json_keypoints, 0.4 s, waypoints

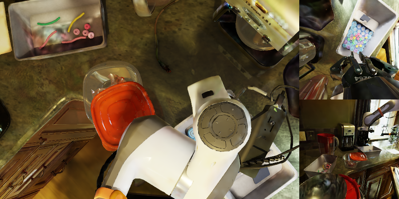R 455 -236 141, -2 -1 -100, -92 39 1, 29. Camera 468 -213 999, 5 16 -99, 6 -99 -16
{"arm": {"points": [457.5, -234.5, 261.2, 478.1, -245.2, 141.0, 432.7, -226.0, 141.6]}}

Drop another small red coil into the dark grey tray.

{"arm": {"points": [403.0, -293.5, 242.6, 425.1, -303.6, 122.5, 379.2, -283.9, 122.8]}}
